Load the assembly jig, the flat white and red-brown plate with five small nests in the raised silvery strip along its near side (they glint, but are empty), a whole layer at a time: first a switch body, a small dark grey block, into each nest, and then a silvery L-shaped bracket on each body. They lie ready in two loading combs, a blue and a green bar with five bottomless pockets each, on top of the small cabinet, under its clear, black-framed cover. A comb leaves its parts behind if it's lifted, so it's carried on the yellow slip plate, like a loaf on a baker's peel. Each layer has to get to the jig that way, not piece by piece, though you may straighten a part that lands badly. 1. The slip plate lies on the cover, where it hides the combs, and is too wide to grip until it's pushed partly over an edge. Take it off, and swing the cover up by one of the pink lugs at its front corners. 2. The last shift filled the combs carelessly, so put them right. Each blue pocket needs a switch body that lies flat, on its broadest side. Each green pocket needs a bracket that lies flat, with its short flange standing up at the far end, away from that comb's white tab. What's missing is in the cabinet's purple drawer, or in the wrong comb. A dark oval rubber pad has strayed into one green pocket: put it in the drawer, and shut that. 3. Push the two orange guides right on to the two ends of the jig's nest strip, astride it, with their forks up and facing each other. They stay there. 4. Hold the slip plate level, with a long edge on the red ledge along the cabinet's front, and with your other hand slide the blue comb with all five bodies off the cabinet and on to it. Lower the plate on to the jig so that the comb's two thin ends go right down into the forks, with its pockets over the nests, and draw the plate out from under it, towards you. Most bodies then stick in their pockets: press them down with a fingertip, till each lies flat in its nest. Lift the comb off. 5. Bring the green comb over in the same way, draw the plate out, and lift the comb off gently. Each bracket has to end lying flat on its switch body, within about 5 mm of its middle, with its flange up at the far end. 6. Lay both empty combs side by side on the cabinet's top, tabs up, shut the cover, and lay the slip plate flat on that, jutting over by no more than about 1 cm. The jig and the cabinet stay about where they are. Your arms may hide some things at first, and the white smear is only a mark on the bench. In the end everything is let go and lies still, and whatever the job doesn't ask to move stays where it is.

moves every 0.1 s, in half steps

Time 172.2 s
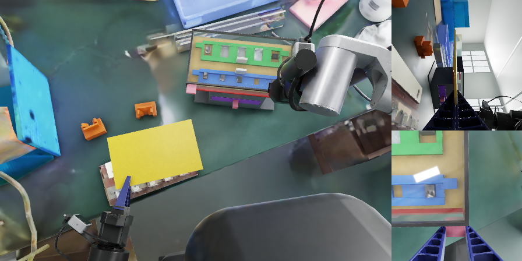C576 R556699321503597526599500489025e610618277 L458702273513500599500400500002e446653159

R498502500500500500486 L482556455498488500498
R500502500500500500487 L482556455500488502498
R500502500500500500489 L483554459500490502498
R500502500500500500489 L487536474500494500498
R500502500500500500489 L491528484500494500498
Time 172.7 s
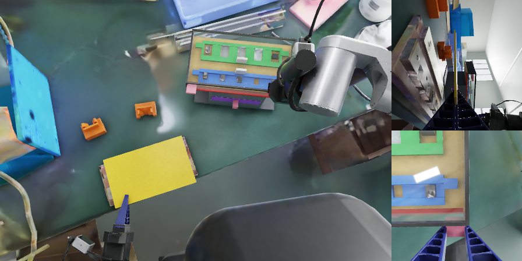C576 R556699321503597526599500489024e610618277 L455714263505501600500400501002e451656162

L491528488
L493530488e489516520
L492524490502496500498e485514519
L501514494
L502512499
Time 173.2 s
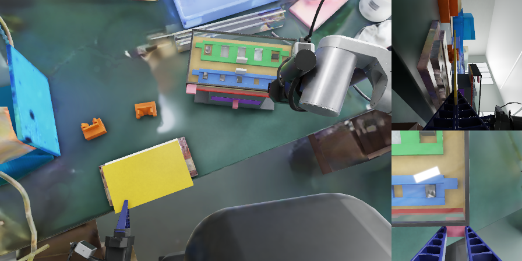C576 R556699321503597526599500489024e610618277 L453720261503500600500400500002e450659166

L500510500
L500512500
L498510501
L498508501
L500508500e487506511
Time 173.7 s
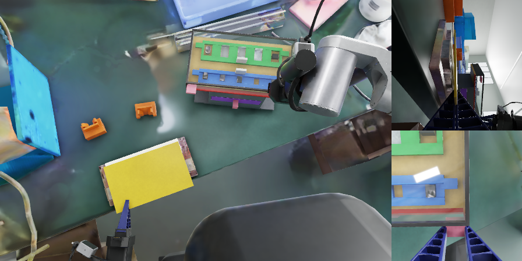C576 R556699321503597526599500489024e610618277 L453723261502500600500400500002e450661169

L500508500e485506511
L504506501
hold
hold
hold
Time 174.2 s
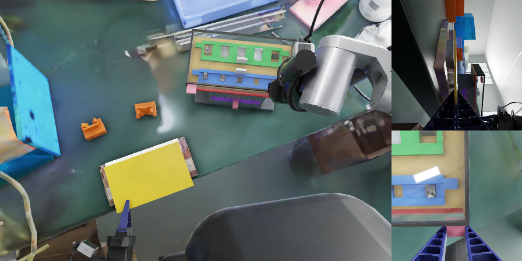C576 R556699321503597526599500489024e610617277 L454724261503500600500400500002e448662170

hold
R501474506 L498500500500500500514
R501446513 L498500500500500500512
R503428521 L499500494500500500509
R504428528 L499500487
R504430536 L497500467
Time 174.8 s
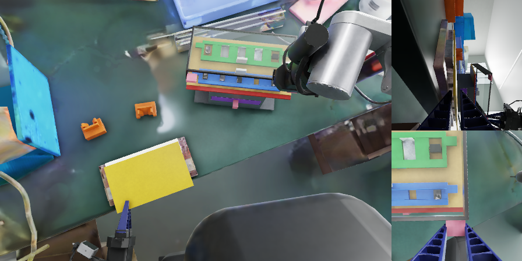C576 R556688324502597525599500489024e610613279 L453724260503499600500400499012e448662170

R505432540 L498500446
R505436548 L499502432498500500506
R506438553 L499500426498500500506
R506448553 L499470451e485464458
R505458550 L499442479e477444441
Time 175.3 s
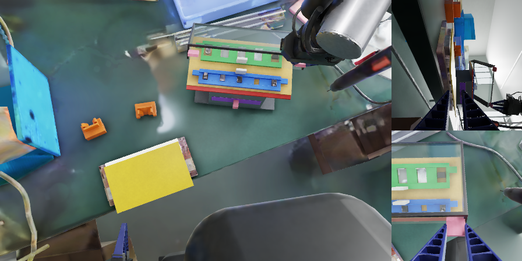C576 R558673335502597525599500490024e606607282 L453720246502501600501400501018e447656163

R506466545 L503426495
R507466551 L507428506
R507466557506502499490 L509428516500502500500
R506474546506502499490 L507440516
R506480545e481480510 L515464532502506500500
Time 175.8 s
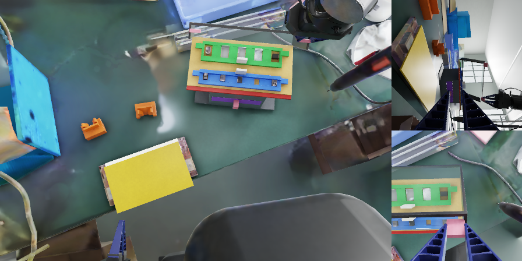C576 R559667345503596526599500489024e601604285 L455705249504501600500400501018e444645153

R507482551504500499490e477478511 L527484553502510500500
R506482553506500499490 L529486560502510499500
R506488546 L529490560502510499500
R507492549506502499490 L530494565502512500500
R507494551506502499490 L534494567502512500500
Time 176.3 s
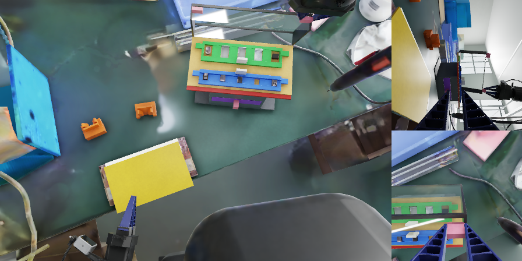C576 R560664357503595530599501489024e595601288 L462704264514501599501400501018e441649158

R505496532 L521494542500508500500
R505500532 L521494542500506498505
R507502543504500499490 L528498556500508498505
R507502549 L533494569502512499500
R505502530 L521494544502508500500
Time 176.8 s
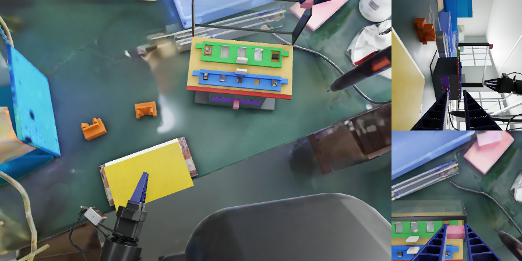C576 R561664366503595532599501490024e588601291 L468703277521501598500400501022e438656165

R504500511 L521494542502506500500
R503500503 L529500554500508500500
L534496567502512499500
L521498544502508500500
L521498542500508500500
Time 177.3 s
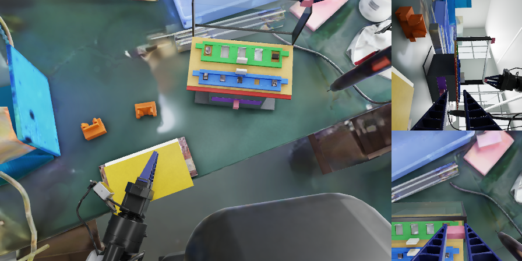C576 R561664367503595532599501490024e587601291 L474703289527500596500400499022e437661173

L527502553498510500500
L532496567502510500500
L521498542502506500500
L523498542500506498500
L526502555500510500500
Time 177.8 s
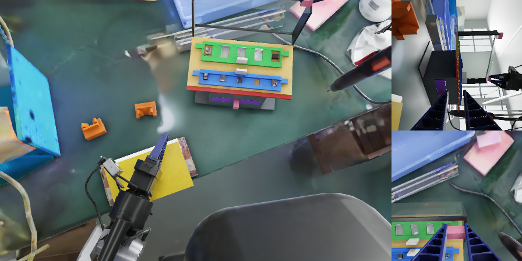C576 R561664367503595532599501489024e587601291 L481703303535500594500400500022e435666186

L530496565502510500500
L521500542500506500500
L517500533500506500505
L515502532498506500505
L515498532500506500500
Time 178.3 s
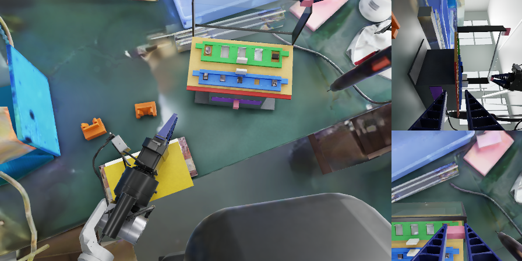C576 R561664367503595532599501489024e587601291 L486703314541500591500400500026e434668197

L513500526
L510500521500504500500
L509500516
L506500512
L506500510
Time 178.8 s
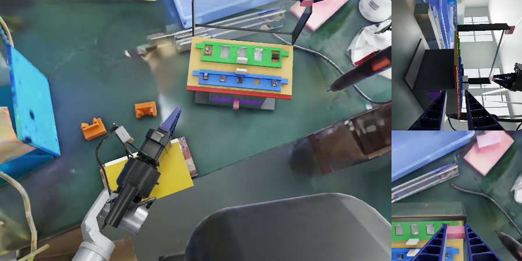C576 R561664367503595532599501489024e587601291 L488703318543500590501400500026e434669203

L506500510500502498500
L504500511
L504500511
L503500507
hold
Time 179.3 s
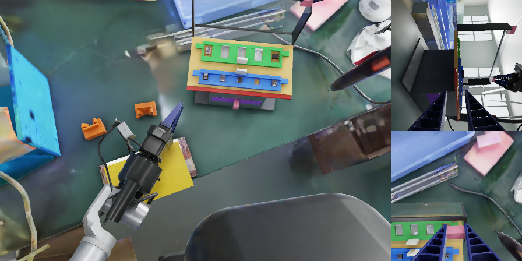C576 R561664367503595532599501489024e587601291 L489703320544500590500400500026e434669205

hold
hold
hold
R500500500500500500514
R500500500500500500505
hold
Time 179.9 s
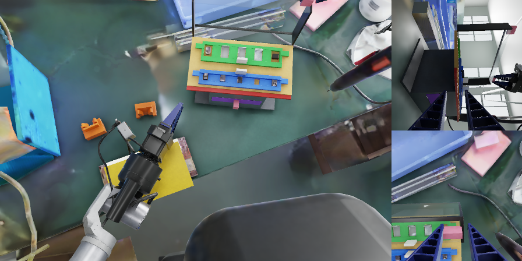C576 R562664368504595532599500489031e587601291 L489703320544500590500400500026e434669205

R492500498
R494500499
R496500499
R496500499
R496500499500500500516
R498500500500500500516
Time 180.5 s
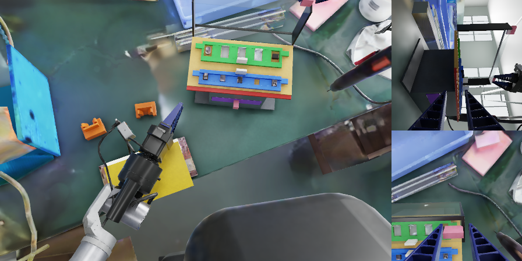C576 R562664367504595532599500489039e587601291 L489703320544500590500400500026e434669205

R498500501500500500510
hold
hold
hold
R496480491
R494460482
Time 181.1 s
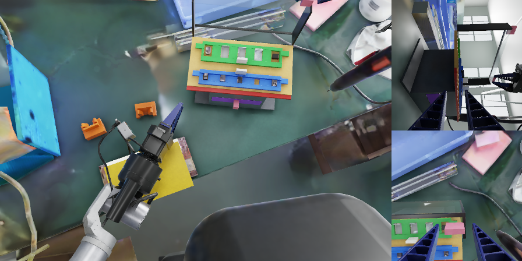C576 R561662366504595532599500489044e588601291 L489703320544500590500400500026e434669205

R480476464506498499500
R464504451510496500500
R458524443508492500500
R459524445508492500500
R457524445509494498500
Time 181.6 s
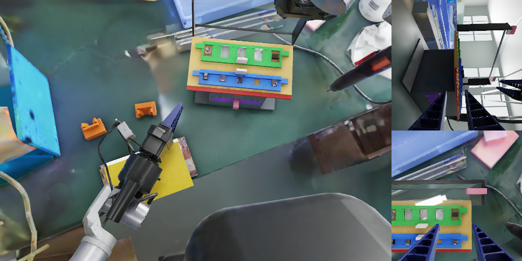C576 R553662356503592538600501491044e597601288 L489703320544500590500400500026e434669205

R458526443509494498500
R474518463504496499500
R475522465504496499500
R466528459509496498500
R459536447507494497500
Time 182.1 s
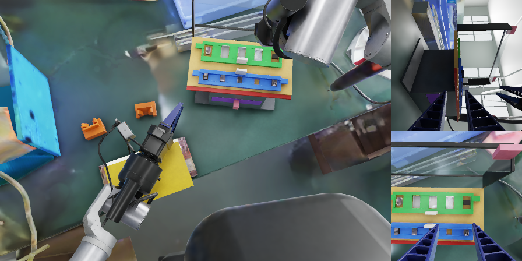C576 R543668344502589546600500494044e598605287 L489703320544500590500400500026e434669205

R456542453506498499500
R456548461508502500500
R460548462507502497500
R473532473504502499500
R479528483504502499493
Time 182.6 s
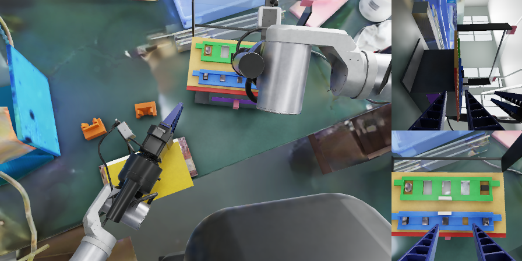C576 R534677336503585552600500493043e593611289 L489703320544500590500400500026e434669205

R480528487504504499493
R479530483502502499495
R486524489
R488520489502502499500
R492516492
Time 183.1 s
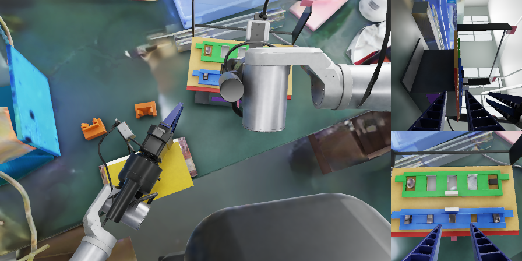C576 R529682334505584554600500491038e589615290 L489703320544500590500400500026e434669205

R494514492e491494504
R495512495500502500500e493490504
R495508497
R495508497502502500500
R495508497
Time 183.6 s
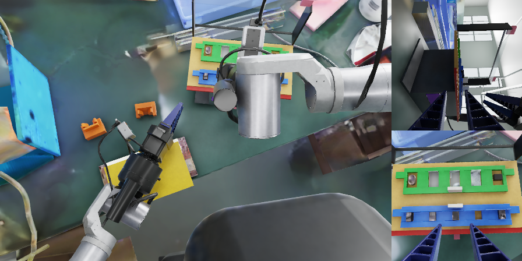C576 R527685332505583555599500489038e587614290 L489703320544500590500400500026e434669205

R497508497
R499506498
hold
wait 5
R509504506501516502500
R517508514503532505500
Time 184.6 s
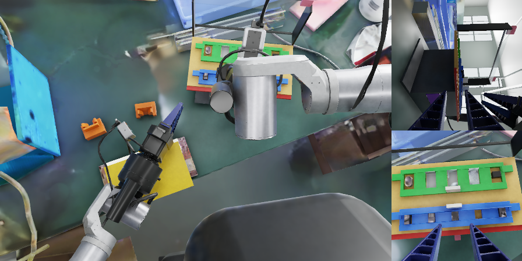C576 R528687333509583555598502481038e585616291 L489703320544500590500400500026e434669205

R521508517503538507500
R518506519503538507500
R518506519503536507495
R519508517501536506495e485492505
R521508517501538506500e484488507
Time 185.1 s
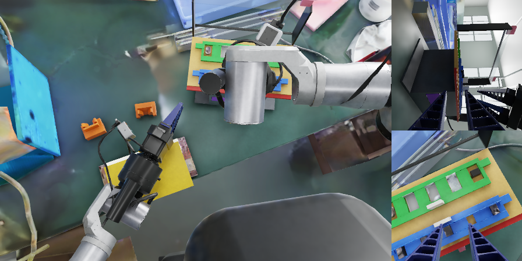C576 R534689337523583551586508449034e581618291 L489703320544500590500400500026e434669205

R518504521503538507500
R518506519503538507500
R518506519503538507500
R519508517500538508500
R519508517500538508500e485488505
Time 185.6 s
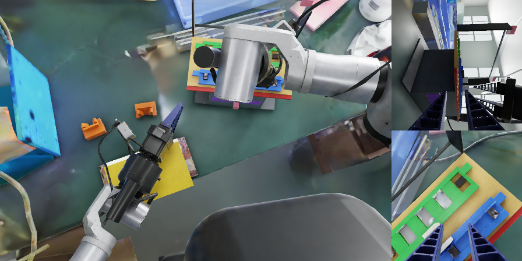C576 R539691341534584542562513423034e577618292 L489703320544500590500400500026e434669205

R519508517503538507495e482484506
R520504521503536505495
R519506517503536507495
R518504519502538509500
R517506516500538508500
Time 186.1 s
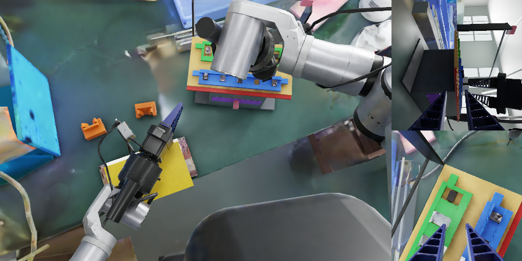C576 R543693345541585532536518408028e573618292 L489703320544500590500400500026e434669205

R519508517503540507500
R517506516503536507500
R513504513501528506500e483488502
R509502512501522506500e485484503
R506498510501512502500
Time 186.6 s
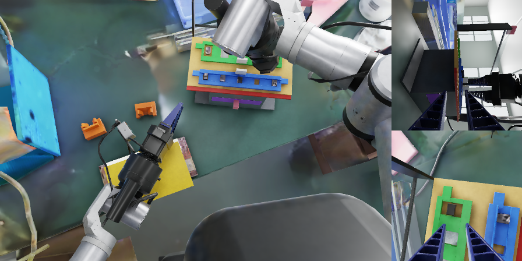C576 R548695348544588521506520402027e568617293 L489703320544500590500400500026e434669205

R504500507501512502500
R504500507501514502500
R506500508501516502500
R504500509501516504500
R502500509501514504500
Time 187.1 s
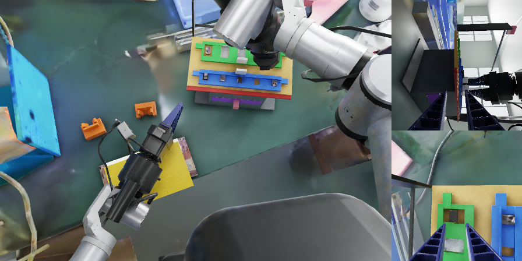C576 R550696350545588516494520402027e565617292 L489703320544500590500400500026e434669205

R501498506501508502500
R495498503
R496498501
R496498501
R496498501
